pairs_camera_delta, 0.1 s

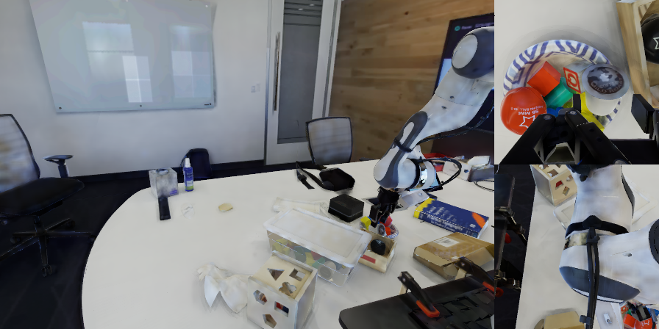R 529 234 1049, -6 90 43, -86 17 -48, 57. Camera 662, 1 -94 -35

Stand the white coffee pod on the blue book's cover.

position x=-1 y=+13 z=+5 rotation rx=-0.2 ry=-0.1 rz=-0.2 grip=-1
